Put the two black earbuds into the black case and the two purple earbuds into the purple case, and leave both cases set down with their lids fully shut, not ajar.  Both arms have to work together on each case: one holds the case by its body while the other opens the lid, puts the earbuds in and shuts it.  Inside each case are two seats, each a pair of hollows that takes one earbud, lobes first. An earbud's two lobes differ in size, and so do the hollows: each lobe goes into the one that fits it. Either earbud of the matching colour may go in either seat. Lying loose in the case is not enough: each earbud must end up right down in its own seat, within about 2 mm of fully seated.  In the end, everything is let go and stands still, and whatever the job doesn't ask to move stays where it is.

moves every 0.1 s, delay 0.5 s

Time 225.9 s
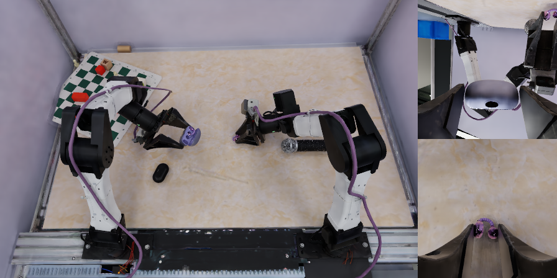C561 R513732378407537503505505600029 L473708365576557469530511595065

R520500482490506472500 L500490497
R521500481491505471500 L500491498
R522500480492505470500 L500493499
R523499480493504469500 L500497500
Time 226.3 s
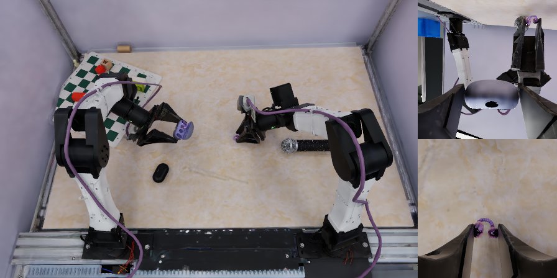C561 R513728375412547501507511599029 L469706367577557473526510596065

R524498480494503469500
R525497481495503468500
R526498481495503467500
R527500480495503467500
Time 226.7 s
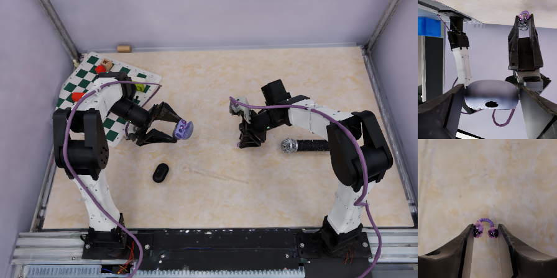C561 R516729370425566497513519597029 L469704366577557473526510596065

R528503479495503466500
R530507478495502465500
R531507478496501464500
R531505479498500464500
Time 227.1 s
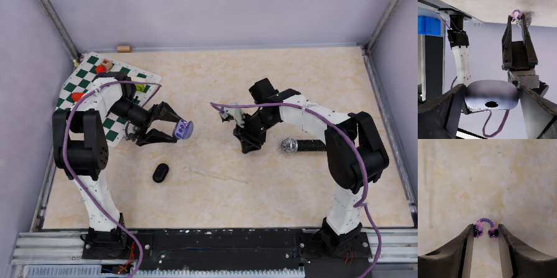C561 R518729365444583493516519597029 L469703366578557473525511596065

R531502481500499464500
R531500482502498464500
R531499483503498464500
R531498484504497465500
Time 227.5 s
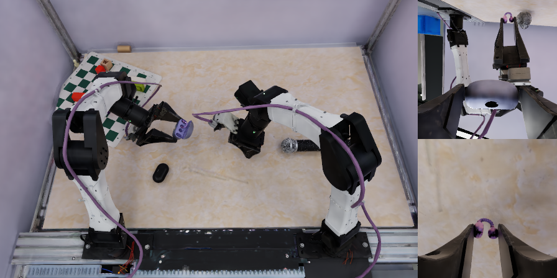C561 R521728360467594490517516597029 L469703366578557473525510596065

R531497485505496465500
R529501490506496471500
R526504493506498476500
R523502498505500482500
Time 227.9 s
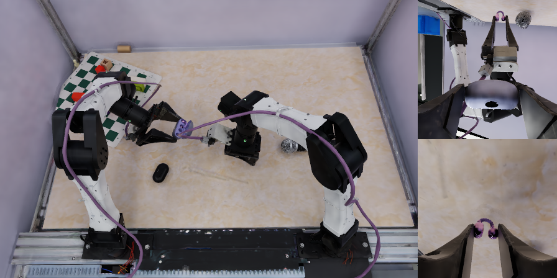C561 R524730354494599489515512598029 L469703366578557473525510596065

R522505499503501486500
R520506499502502488500
R519508498502502489500
R516508499502502491500
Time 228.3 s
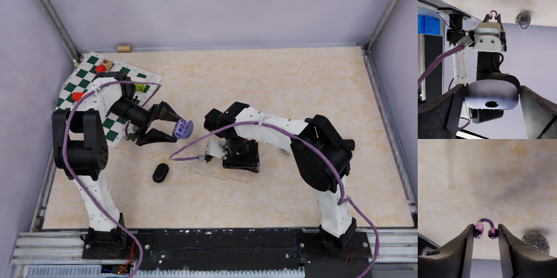C561 R527732349518598492510506599029 L469703366578557473525510596065

R515509500502502492500
R514509500502501492500
R514507500502501492500
R514504500502501492500
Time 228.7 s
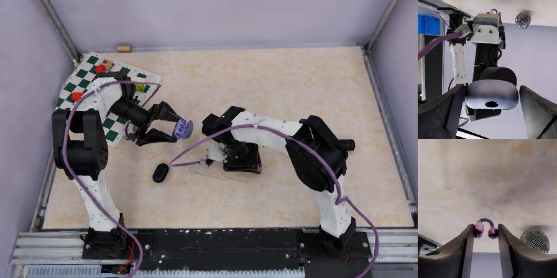C561 R529733349524597495509503600029 L469703366578557473525510596065

R514502500502501492500
R514500500502501492500
R514500500502501492500
R514500499502501492500
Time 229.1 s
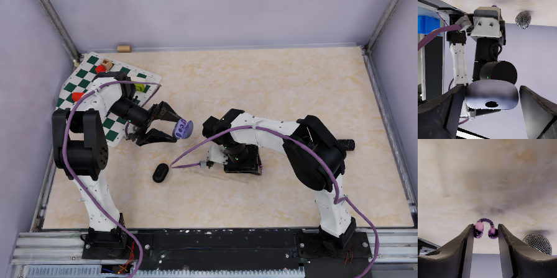C561 R529736348525597494509503600029 L469703366578557474525510596065

R513500499501501493500
R510499498501501494500
R507498498500501496500
R505498498
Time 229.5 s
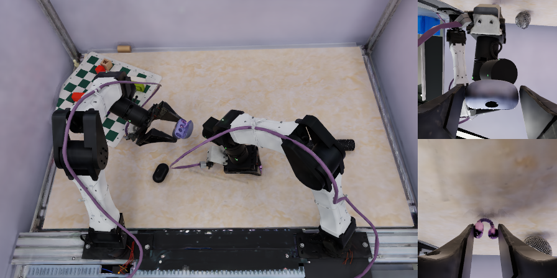C561 R529737349525597495509503600029 L469703366578557474525510596065

R503498498
hold
hold
hold
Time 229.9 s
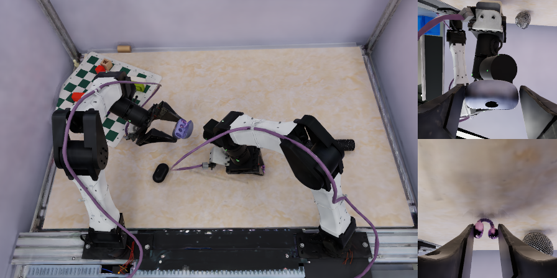C561 R532737349530595497510500599029 L469703366578557474525510596065

hold
hold
R499500500500500501514
R499500500500500501512
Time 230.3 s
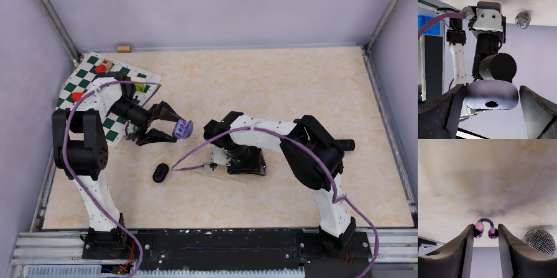C561 R533736348532595496511500599029 L469703366578557474525510596065

R499500500500500501509
hold
hold
hold
hold
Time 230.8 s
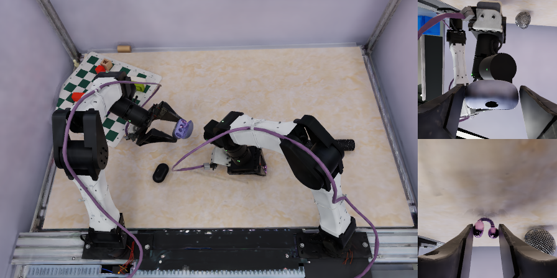C561 R533736348532595496511501599035 L469703366578557474525510596065

hold
R498485501
R498470501499501502500
R498468501497503509500
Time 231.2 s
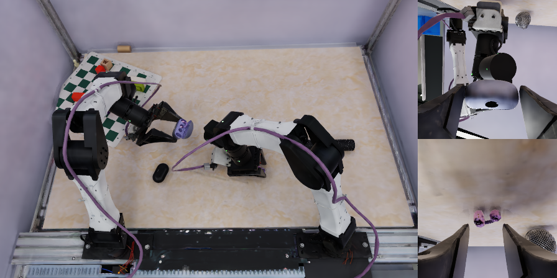C561 R533737348532595496511501599040 L469703366578557474525510596065

R497470502496505516500
R499478501495506522500
R500486502495505525500
R498494500495504527500
R492498501496502529500
R487498503499501531500
R485496505501500533500
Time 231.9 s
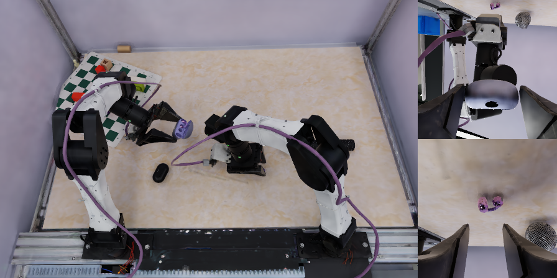C561 R533731348526596492514504599040 L469703366578557474525510596065

R485495507503500534500
R484494509505499534500
R483494510507498534500
R482494510509498534500
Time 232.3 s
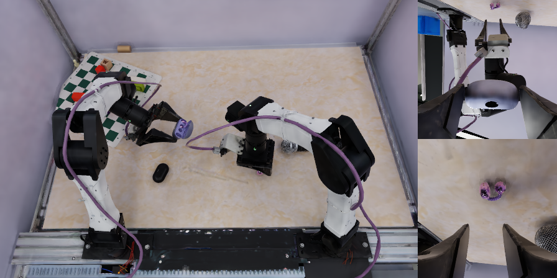C561 R536730347504599484521515597040 L469703366578557474525510596065

R482493511511497534500
R482492512512497535500
R482490514515496534500
R482489515516496534500
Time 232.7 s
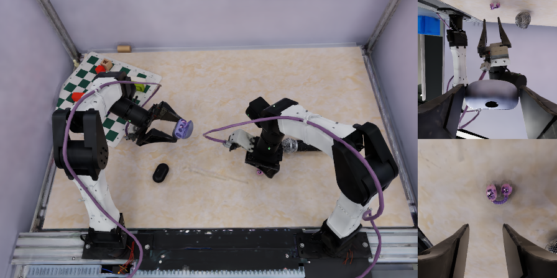C561 R537730345478596482521522595040 L469703366578557474525510596065

R482488515519495534500
R482486516520495533500
R483485516522494533500
R484483517524494532500
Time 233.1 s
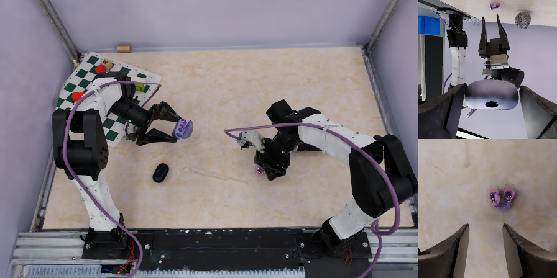C561 R537731344454588487517523596040 L469703366578557474525510596065

R485483517521494525500
R485482516517494518500
R486481517514495512500
R488484513511496509500
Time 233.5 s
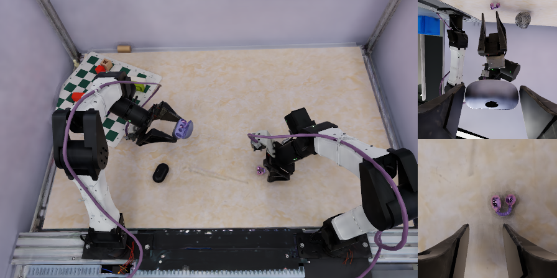C561 R537733344433574495513519597040 L469703366578557474525510596065

R491486510509496507500
R492487509508497507500
R493489507506497505500
R495492506504498504500
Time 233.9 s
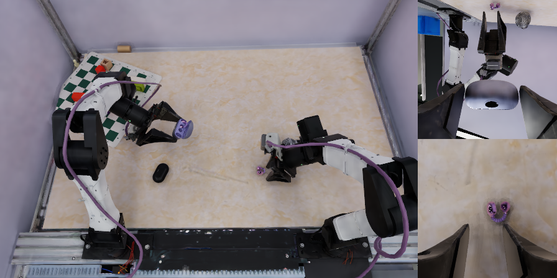C561 R535732345421562502510510599040 L469703366578557474525510596065

R498496503502499502500
R499498503
R500499502
R501499502
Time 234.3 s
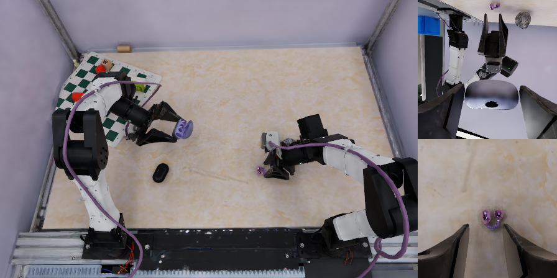C561 R534730347418558503507505600040 L469703366578557474525510596065

hold
hold
hold
hold
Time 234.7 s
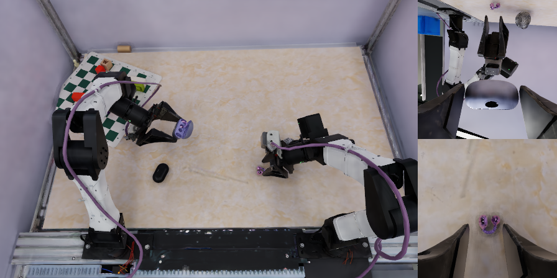C561 R532729348417555503505502600040 L469703366578557474525510596065

hold
R501502499
R501502499
R501502499
R501502499
hold
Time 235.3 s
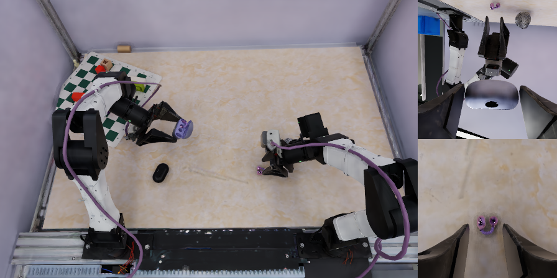C561 R532728348417555504505501600040 L469703366578557474525510596065

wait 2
R500503502500496499500
R500505504500492499500
R499508504500493499500
R497512499500494500500
R495513494499497501500
R494513495
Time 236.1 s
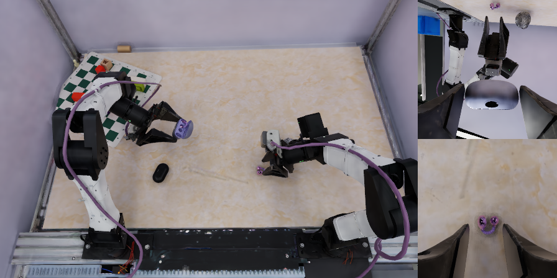C561 R532728348417555503505502600040 L469703366578557474525510596065

R493514495
R492514493
R492512493
R494512493
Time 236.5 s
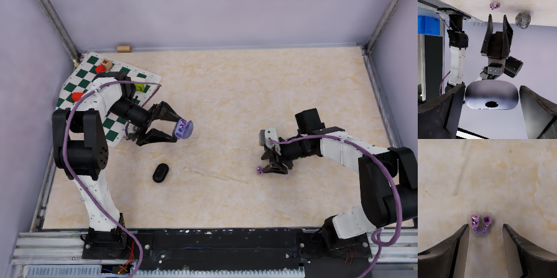C561 R532730351418557500500501600040 L469703366578557474525510596065

R496513493
R497514492
R498514492497499500500
R499514491496500499500
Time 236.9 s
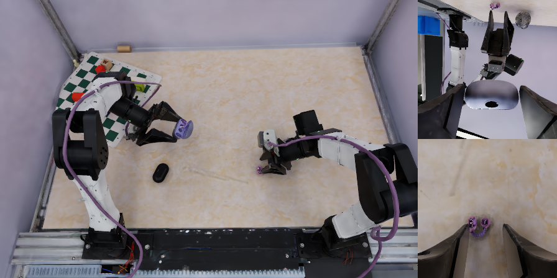C561 R531733351417556500499500600040 L469703366578557474525510596065

R500514490496500498500
R501514490496500497500
R501514490496500497500
R501514490496500497500
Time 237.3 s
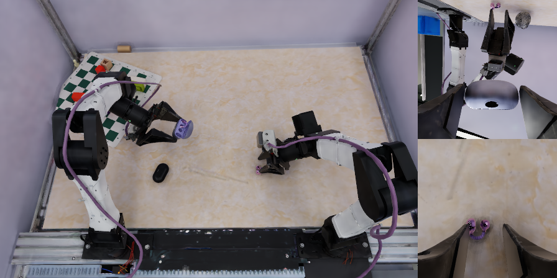C561 R530733352416554500499498600040 L469703366578557474525510596065

R502514491496500497500
R501506496
hold
hold
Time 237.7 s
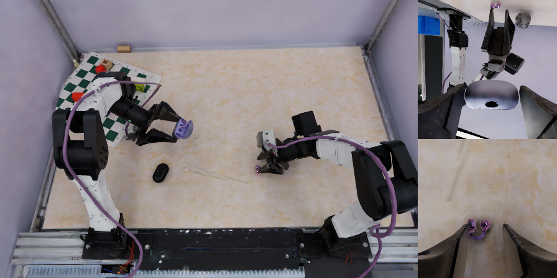C561 R530733352415553500499498600040 L469703366578557474525510596065

R498499501
R496499502
R495499502
R494500502
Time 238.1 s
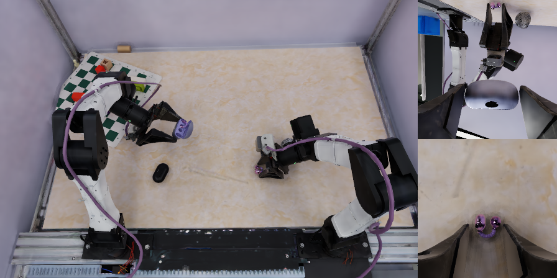C561 R530737349417556497498502600040 L469703366578557474525510596065

R496500502
R497500502
hold
hold
hold
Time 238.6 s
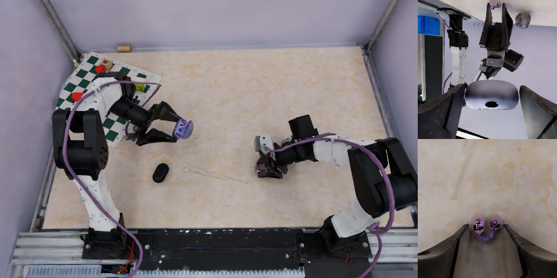C561 R529737349417556498498502600040 L469703366578557474525510596065

R499500500500500500494
R499500500500500500494
R499500500500500500488
R500499499499500500488
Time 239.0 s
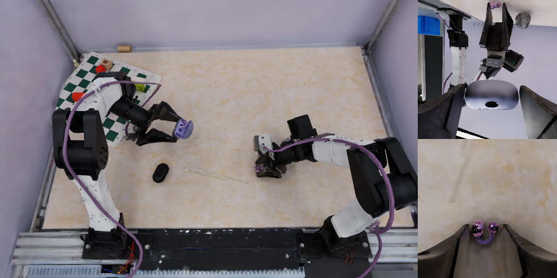C561 R529737350417556498499501600040 L469703366578557474525510596065

R500499498499500500488
R500499498499500500488
R500499498499500500494
R500500498499500500494
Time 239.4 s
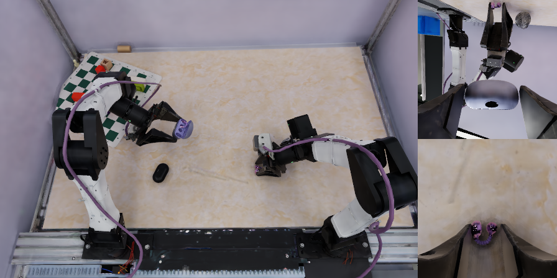C561 R528737350417556499499501600033 L469703366578557474525510596065

R500493498499500500494 L512505491500505500490
R500486498499500500504 L523511483500509500490
R500482499 L528514479500512500490
R496472500499500498500 L534519473499514501490
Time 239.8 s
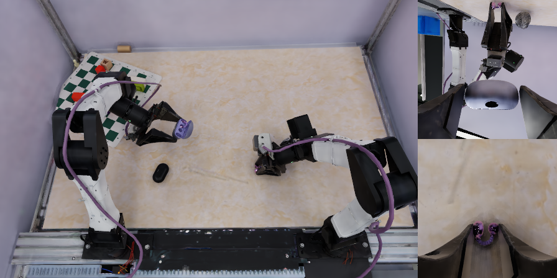C561 R528737350417556499499501600029 L469703366578557474525510596065

R491462505501501497500 L534522471499514501490
R488459506501501496500 L529521474499513501490
R482459505498503492500 L519516482499509501490
R478462503495506487500 L508512490499504501490
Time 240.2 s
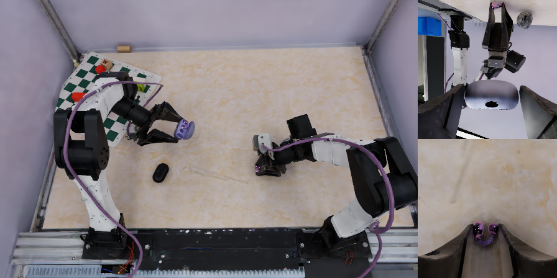C561 R529737349417556497499504600029 L472704365577557471529509595065

R480468502494506487500 L501508495
R480468502495509486500 L499506496
R482469503494511484500 L499505496
R483474503495511485500 L499505495
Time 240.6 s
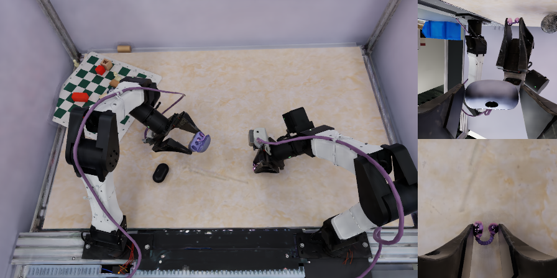C561 R525728349420559495498506600029 L482708357572557460543509590065

R480472504496511485500 L499504496
R482475503496513484500 L499503497
R484477504497512486500
R481473504499513487500
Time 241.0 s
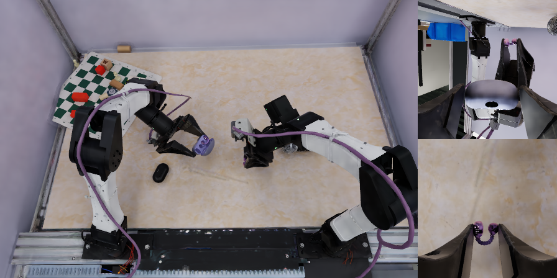C561 R517718349427568493501511599029 L484709357571557459545509589065

R481472504500514486500
R483474505501513488500
R480471506503513489500
R483472505503514489500
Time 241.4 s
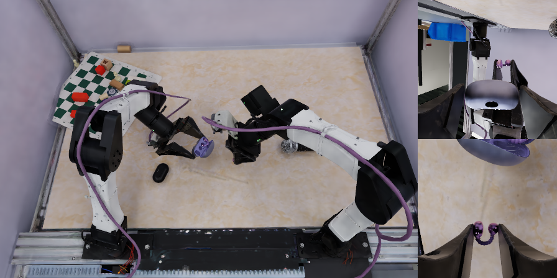C561 R509709348438578495510515598029 L484711356571557458545510589065

R483473507504514490500
R484476506505513492500
R489481506504512493500
R491483507504511494500
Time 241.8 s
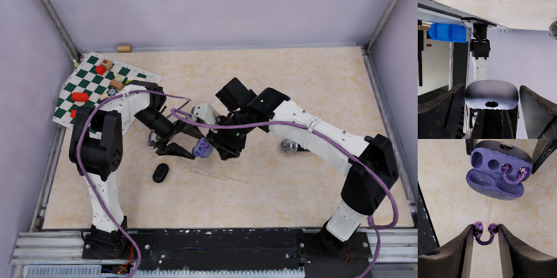C561 R500701348447585499520514597029 L484711356571557458545510589065

R491485508505509496500
R493488507505507497500
R495493507504505498500
R494497509504504500500
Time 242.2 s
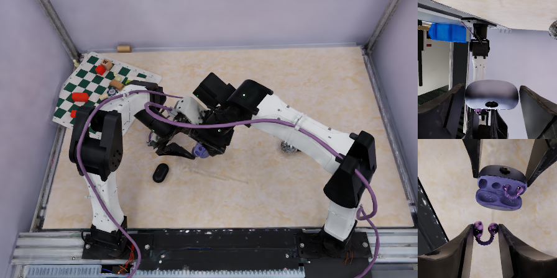C561 R493694348455589506530509595029 L484711355571557458545510589065

R493499510504503501500
R491500510504502501500
R489500510504502502500
R489499510504501503500
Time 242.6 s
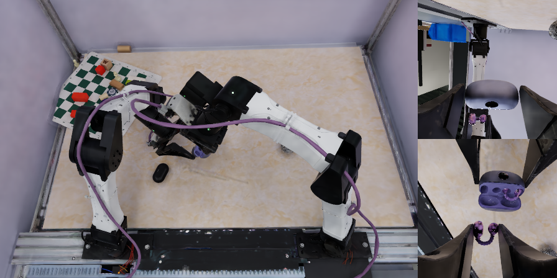C561 R490691348461592510537506593029 L484711355571557458545510589065

R491496510504501503500
R492493510505501504500
R492492510505501504500
R493492510505501504500
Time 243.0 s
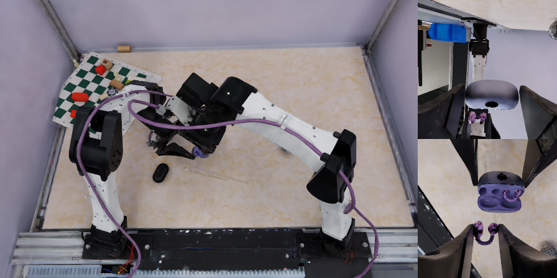C561 R489693348464593511539505592029 L484711355571557458545510589065

R492492510505501504500
R493492509505501504500
R494494507504501504500
R496497505502500503500
